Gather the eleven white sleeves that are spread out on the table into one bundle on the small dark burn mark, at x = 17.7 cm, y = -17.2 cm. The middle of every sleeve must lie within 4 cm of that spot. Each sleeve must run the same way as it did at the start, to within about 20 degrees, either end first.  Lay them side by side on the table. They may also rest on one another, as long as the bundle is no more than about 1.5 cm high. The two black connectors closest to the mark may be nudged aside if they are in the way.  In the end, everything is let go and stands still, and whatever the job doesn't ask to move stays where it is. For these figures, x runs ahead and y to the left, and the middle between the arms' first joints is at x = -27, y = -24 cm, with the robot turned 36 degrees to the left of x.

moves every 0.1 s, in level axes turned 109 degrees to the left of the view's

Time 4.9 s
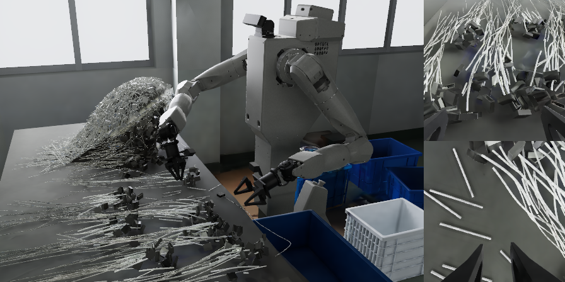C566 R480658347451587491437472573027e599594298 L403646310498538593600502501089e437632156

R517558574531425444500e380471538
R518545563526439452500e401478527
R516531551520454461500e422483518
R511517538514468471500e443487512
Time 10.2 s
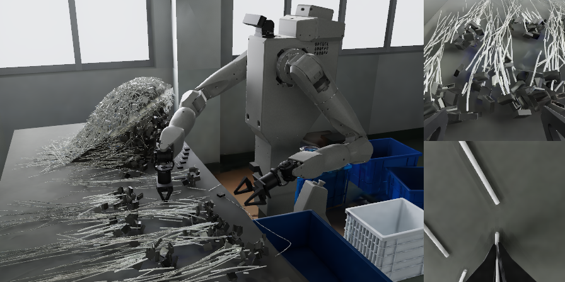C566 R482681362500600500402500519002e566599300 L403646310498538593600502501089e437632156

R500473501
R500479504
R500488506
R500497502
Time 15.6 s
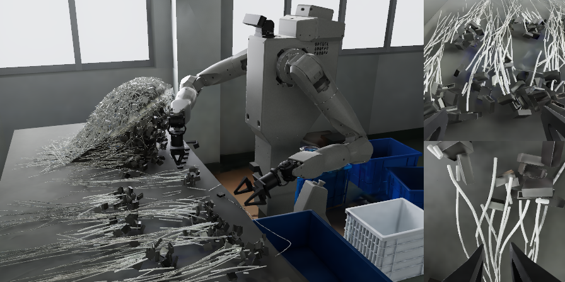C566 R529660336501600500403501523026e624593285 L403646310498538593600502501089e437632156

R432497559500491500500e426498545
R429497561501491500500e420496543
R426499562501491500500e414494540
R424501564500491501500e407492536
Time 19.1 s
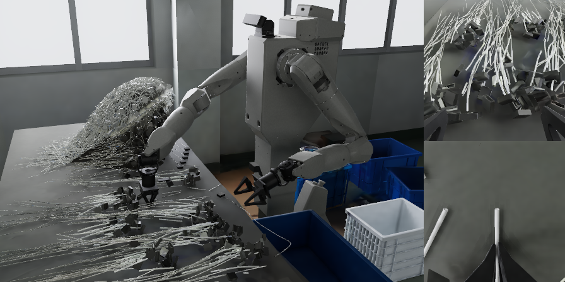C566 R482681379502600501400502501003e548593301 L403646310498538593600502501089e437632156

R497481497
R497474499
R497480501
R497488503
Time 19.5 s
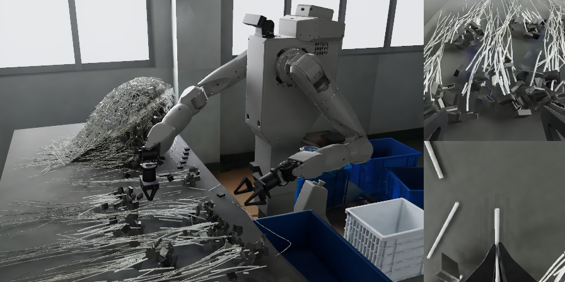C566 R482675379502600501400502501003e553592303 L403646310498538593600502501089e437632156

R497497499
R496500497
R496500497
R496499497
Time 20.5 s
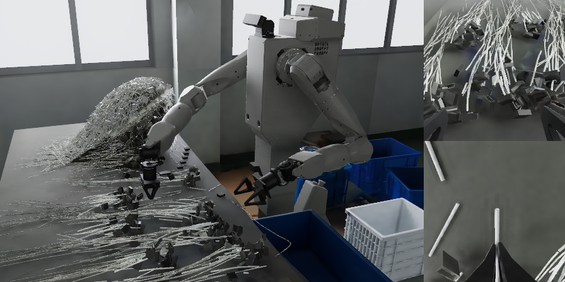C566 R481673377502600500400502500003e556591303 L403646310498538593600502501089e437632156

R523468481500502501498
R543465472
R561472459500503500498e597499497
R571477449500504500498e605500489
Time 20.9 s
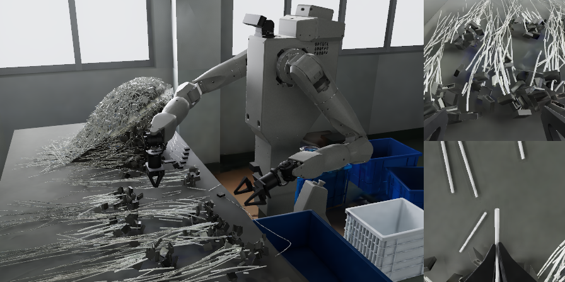C566 R490664369501600500400501502003e574591304 L403646310498538593600502501089e437632156

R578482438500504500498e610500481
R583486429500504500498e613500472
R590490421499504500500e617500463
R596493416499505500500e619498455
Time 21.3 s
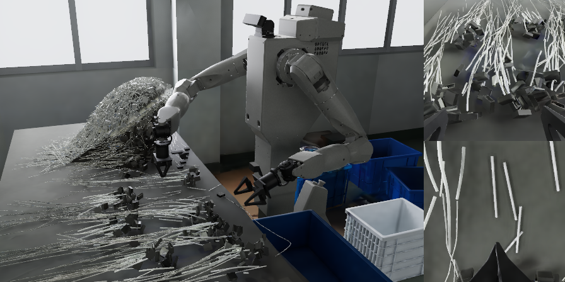C566 R505661357500600500400500505000e596591300 L403646310498538593600502501089e437632156

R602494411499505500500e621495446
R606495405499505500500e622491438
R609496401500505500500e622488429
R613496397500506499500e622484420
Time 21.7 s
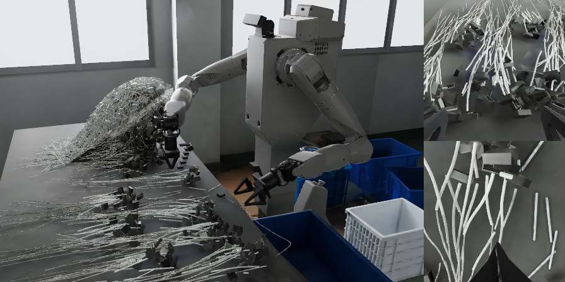C566 R522659343499600500400499508000e617591291 L403646310498538593600502501089e437632156

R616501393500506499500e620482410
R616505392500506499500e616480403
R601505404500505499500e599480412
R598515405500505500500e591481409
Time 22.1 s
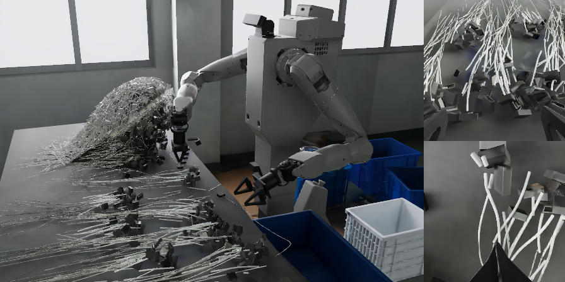C566 R541661327500600500401500511000e636589278 L403646310498538593600502501089e437632156

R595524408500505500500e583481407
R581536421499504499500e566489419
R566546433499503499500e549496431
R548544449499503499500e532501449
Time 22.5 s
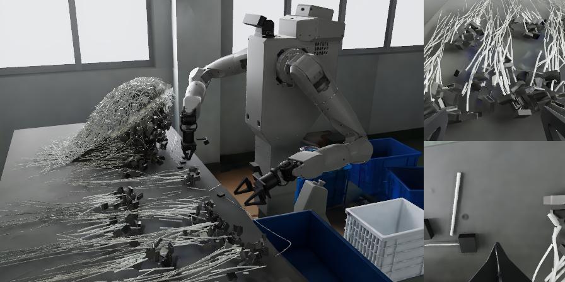C566 R559670310499600502401499514000e651587262 L403646310498538593600502501089e437632156

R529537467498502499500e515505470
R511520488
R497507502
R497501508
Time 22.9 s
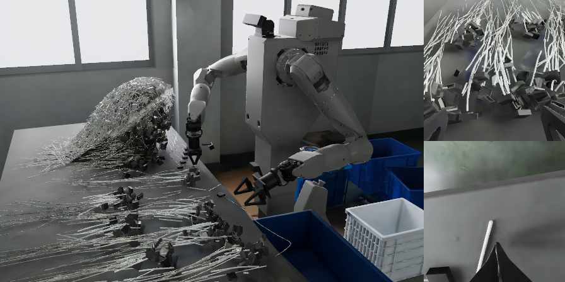C566 R564679303500600498401500515000e654589254 L403646310498538593600502501089e437632156

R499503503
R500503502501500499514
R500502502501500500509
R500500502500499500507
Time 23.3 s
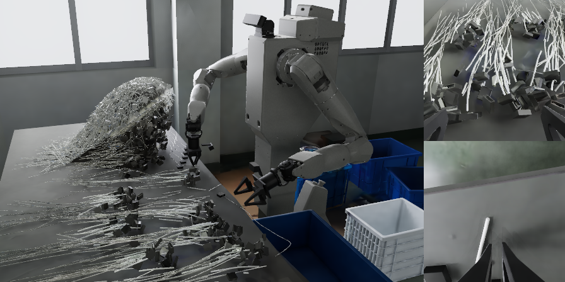C566 R564679303500600499401500515010e654589255 L403646310498538593600502501089e437632156

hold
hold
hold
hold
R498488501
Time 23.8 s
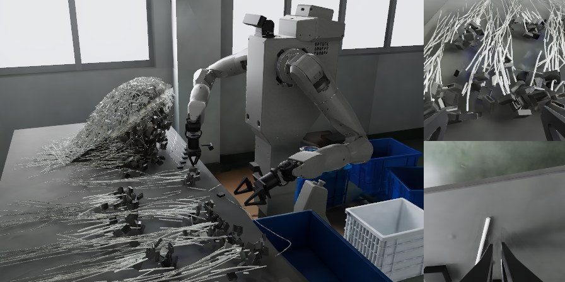C566 R564679304501600499401501515008e654589255 L403646310498538593600502501089e437632156

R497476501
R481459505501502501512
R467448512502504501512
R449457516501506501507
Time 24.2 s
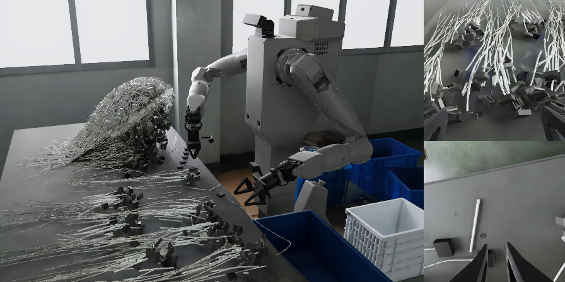C566 R558665306502600499402502520019e651588260 L403646310498538593600502501089e437632156

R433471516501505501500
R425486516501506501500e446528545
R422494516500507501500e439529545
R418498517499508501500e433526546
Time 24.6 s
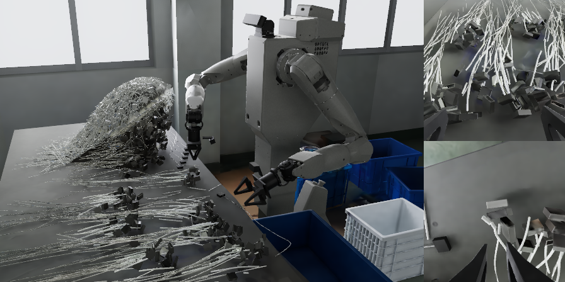C566 R536660312501600500404501527019e636595274 L403646310498538593600502501089e437632156

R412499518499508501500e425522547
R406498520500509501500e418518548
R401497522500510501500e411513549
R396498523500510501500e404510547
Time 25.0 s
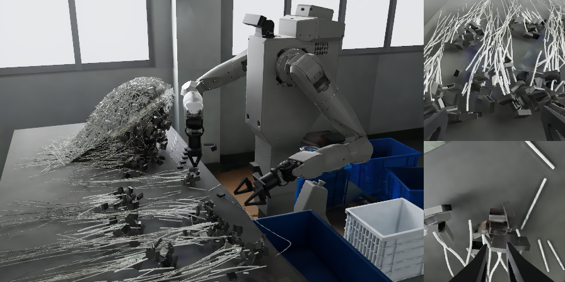C566 R514660318500600500407500536019e617600285 L403646310498538593600502501089e437632156

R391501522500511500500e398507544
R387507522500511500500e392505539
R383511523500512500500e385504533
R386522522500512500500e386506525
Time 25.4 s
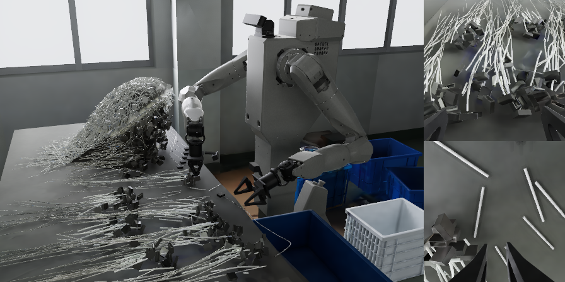C566 R493662323500600500410500544019e597602293 L403646310498538593600502501089e437632156

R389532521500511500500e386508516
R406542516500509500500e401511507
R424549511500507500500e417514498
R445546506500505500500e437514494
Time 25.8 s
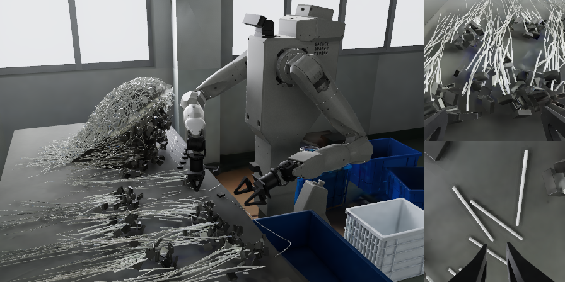C566 R472671329500600500414499551019e576604296 L403646310498538593600502501089e437632156

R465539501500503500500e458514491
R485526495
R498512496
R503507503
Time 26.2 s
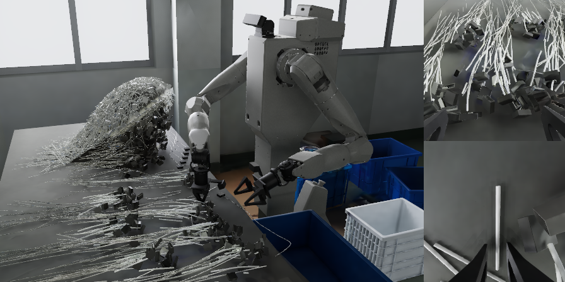C566 R465681326500600499415501552019e567608294 L403646310498538593600502501089e437632156

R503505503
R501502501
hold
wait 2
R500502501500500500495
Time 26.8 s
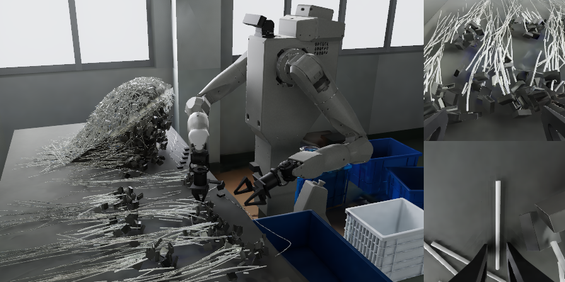C566 R466682327500600499415501552018e567608294 L403646310498538593600502501089e437632156

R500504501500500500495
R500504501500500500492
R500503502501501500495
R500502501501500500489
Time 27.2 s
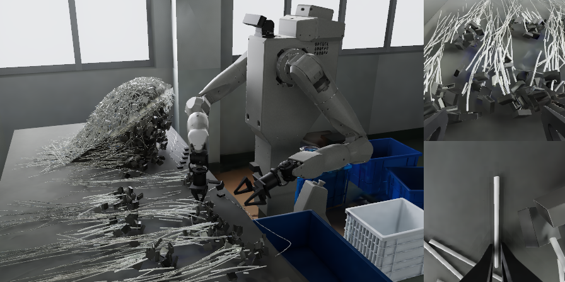C566 R466682328500600500415500552005e566608294 L403646310498538593600502501089e437632156

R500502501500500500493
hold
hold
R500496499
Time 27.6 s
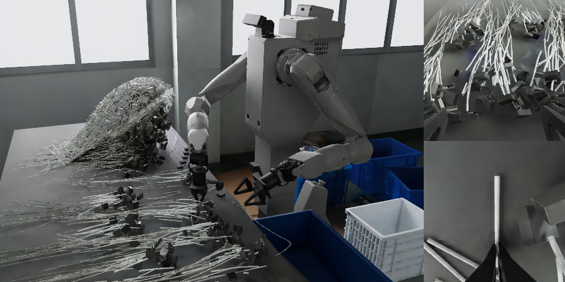C566 R466682328500600500415500552003e566608294 L403646310498538593600502501089e437632156

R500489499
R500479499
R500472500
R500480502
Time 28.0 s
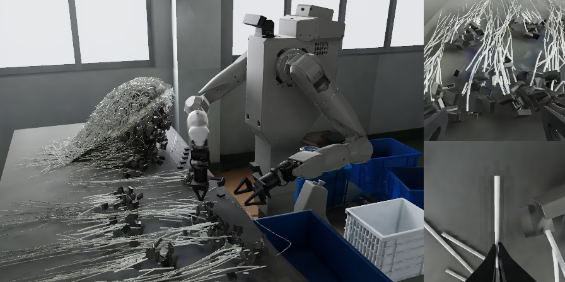C566 R466677327501600499414501552003e567607295 L403646310498538593600502501089e437632156

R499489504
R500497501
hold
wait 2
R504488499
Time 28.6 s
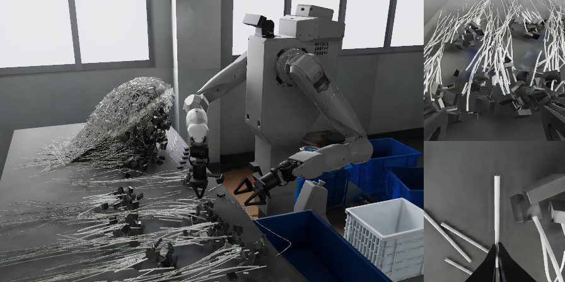C566 R466674328500600500414500552003e569605296 L403646310498538593600502501089e437632156

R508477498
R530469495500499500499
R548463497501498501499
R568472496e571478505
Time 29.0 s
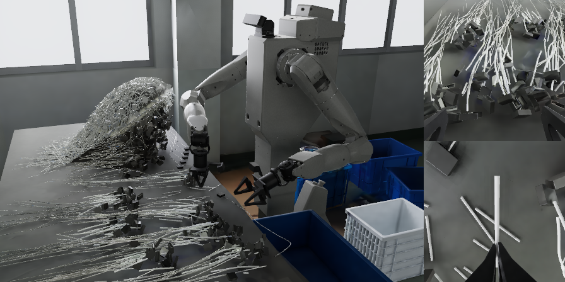C566 R476663324499600499413500550003e580602297 L403646310498538593600502501089e437632156

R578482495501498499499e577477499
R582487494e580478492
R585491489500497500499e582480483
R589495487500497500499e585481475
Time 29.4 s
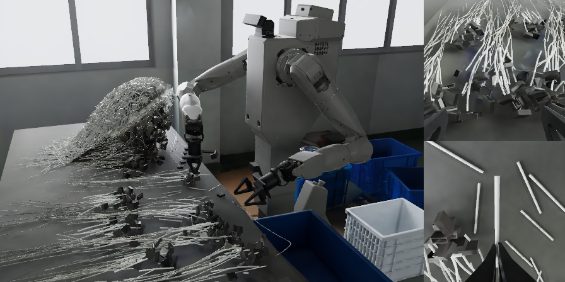C566 R498659323500600500413500549003e603596295 L403646310498538593600502501089e437632156

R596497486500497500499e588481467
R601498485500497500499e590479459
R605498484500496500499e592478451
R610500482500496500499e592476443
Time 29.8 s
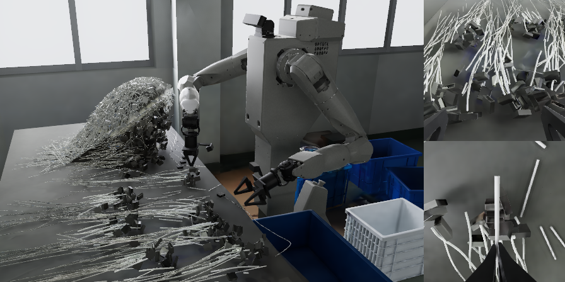C566 R520659321499600500411499546003e623591287 L403646310498538593600502501089e437632156

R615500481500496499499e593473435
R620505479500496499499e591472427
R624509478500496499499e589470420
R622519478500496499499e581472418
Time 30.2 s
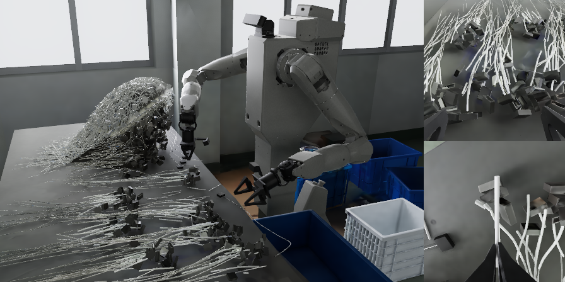C566 R543661317500600500410500543003e641587274 L403646310498538593600502501089e437632156

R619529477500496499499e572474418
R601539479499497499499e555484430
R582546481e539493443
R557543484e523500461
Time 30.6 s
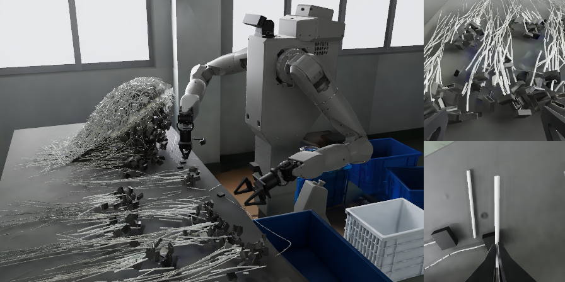C566 R568671313499600501408499539003e654584259 L403646310498538593600502501089e437632156

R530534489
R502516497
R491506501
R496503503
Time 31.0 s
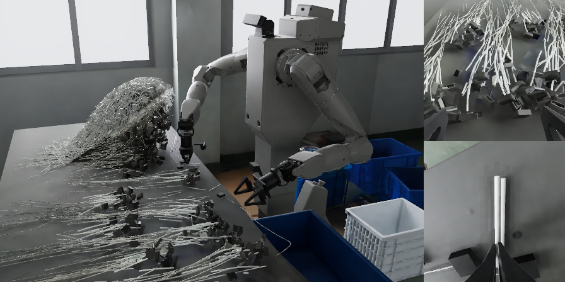C566 R572679311500600498408501540003e656585254 L403646310498538593600502501089e437632156

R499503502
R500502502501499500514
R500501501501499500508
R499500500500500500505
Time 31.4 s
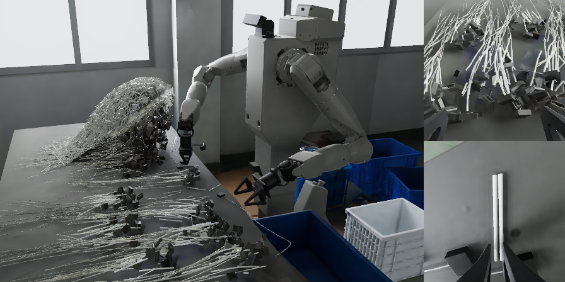C566 R572679311500600500408500540011e656585255 L403646310498538593600502501089e437632156

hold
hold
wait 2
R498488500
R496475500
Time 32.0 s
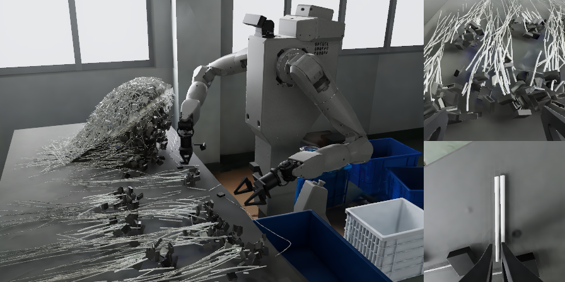C566 R572678310501600498408501539009e655585255 L403646310498538593600502501089e437632156

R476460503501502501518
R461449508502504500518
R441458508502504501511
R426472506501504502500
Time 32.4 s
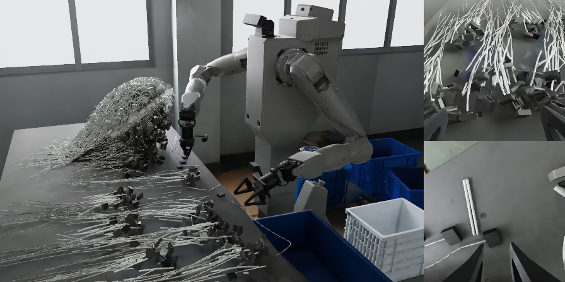C566 R558662313502600500411501546026e651586263 L403646310498538593600502501089e437632156

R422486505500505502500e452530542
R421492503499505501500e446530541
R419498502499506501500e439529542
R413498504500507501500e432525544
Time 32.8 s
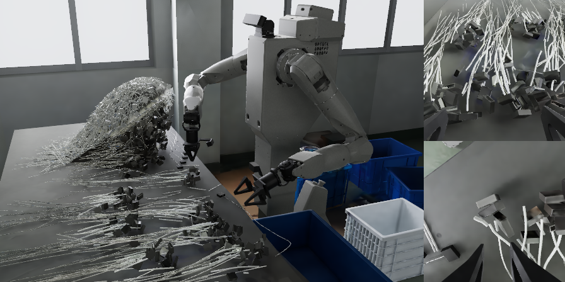C566 R534660314501600499415501552026e634594276 L403646310498538593600502501089e437632156

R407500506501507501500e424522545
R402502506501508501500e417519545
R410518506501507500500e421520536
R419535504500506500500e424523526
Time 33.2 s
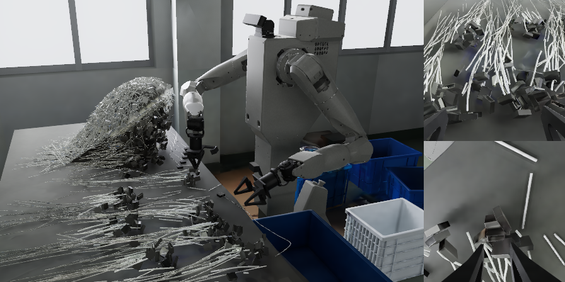C566 R512662316500600500419500559026e616600286 L403646310498538593600502501089e437632156

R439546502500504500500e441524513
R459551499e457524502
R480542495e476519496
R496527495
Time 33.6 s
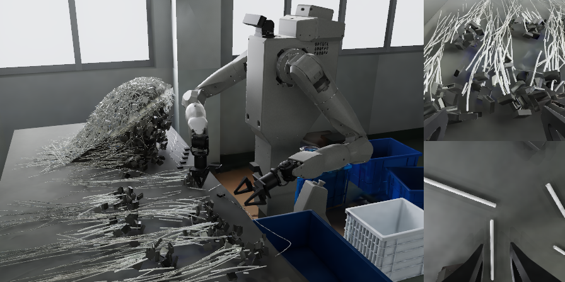C566 R498678315500600499420501561026e602608288 L403646310498538593600502501089e437632156

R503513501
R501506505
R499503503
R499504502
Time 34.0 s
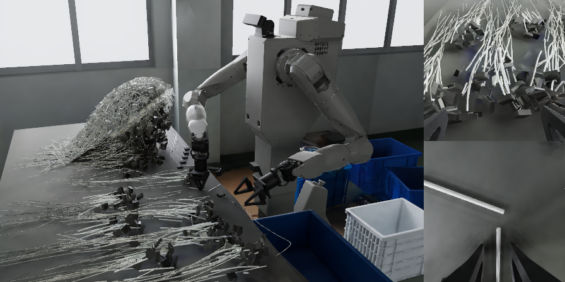C566 R499682315501600499421501561026e602609287 L403646310498538593600502501089e437632156

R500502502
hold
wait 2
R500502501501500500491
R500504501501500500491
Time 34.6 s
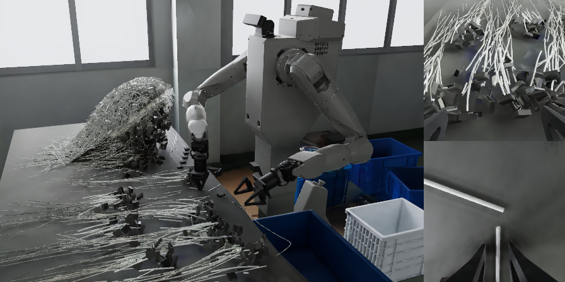C566 R500682316501600499421501561020e602609287 L403646310498538593600502501089e437632156

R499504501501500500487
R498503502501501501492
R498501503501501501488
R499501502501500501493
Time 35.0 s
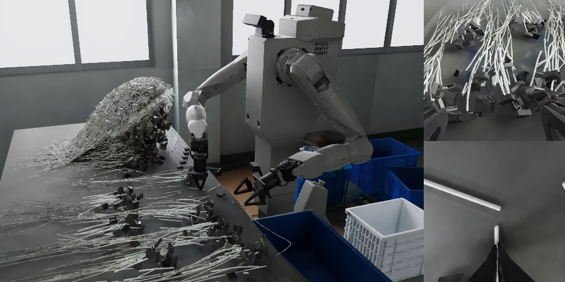C566 R499682317500600500421500561002e601609286 L403646310498538593600502501089e437632156

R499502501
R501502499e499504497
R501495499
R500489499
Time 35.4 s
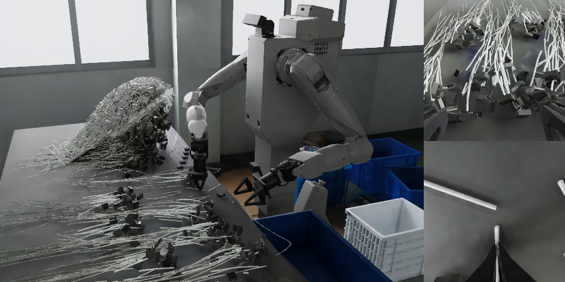C566 R499681317500600500421500561002e601609286 L403646310498538593600502501089e437632156

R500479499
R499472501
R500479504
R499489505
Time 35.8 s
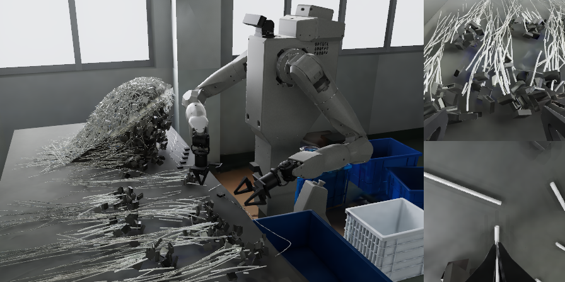C566 R499675316500600500420500560002e602607287 L403646310498538593600502501089e437632156

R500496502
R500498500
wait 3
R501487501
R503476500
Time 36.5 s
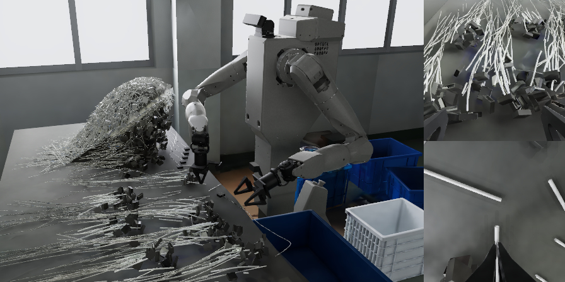C566 R499673315501600499421501561002e604606288 L403646310498538593600502501089e437632156

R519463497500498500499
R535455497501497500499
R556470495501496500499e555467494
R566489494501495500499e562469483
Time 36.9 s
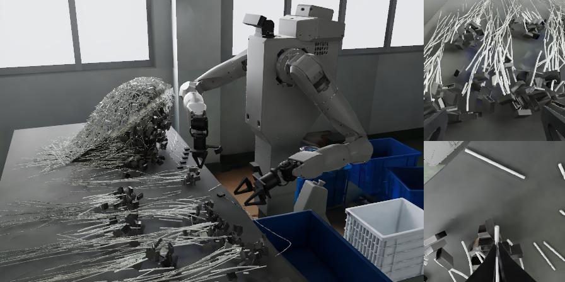C566 R511659313499600500418499557002e617598287 L403646310498538593600502501089e437632156

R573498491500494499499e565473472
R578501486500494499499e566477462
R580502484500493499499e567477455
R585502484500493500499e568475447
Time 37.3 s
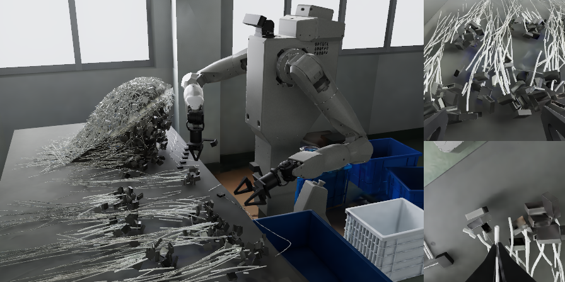C566 R533658311499600500414499551002e636590277 L403646310498538593600502501089e437632156

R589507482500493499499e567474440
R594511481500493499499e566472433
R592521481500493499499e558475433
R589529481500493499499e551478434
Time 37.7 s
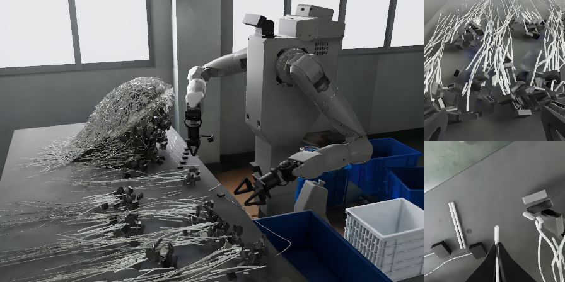C566 R555662307499600501411499545002e651585263 L403646310498538593600502501089e437632156

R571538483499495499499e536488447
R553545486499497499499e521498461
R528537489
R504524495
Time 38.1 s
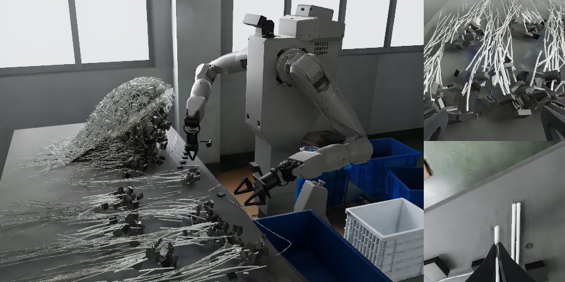C566 R573677302501600499409501542002e659583250 L403646310498538593600502501089e437632156

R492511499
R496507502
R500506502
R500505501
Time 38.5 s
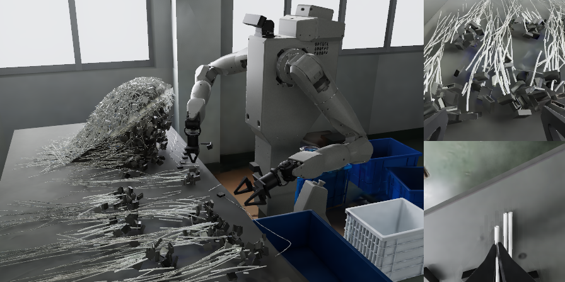C566 R571679302500600500409500542002e658585250 L403646310498538593600502501089e437632156

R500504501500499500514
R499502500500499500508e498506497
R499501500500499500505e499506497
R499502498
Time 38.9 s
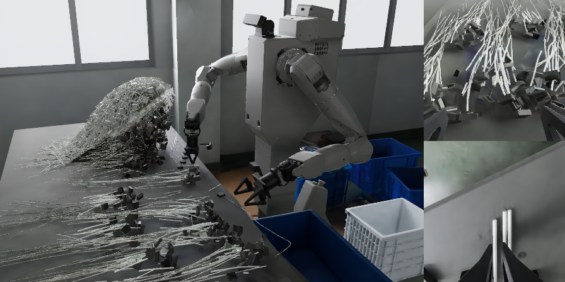C566 R571679303499600500409499542009e658586249 L403646310498538593600502501089e437632156

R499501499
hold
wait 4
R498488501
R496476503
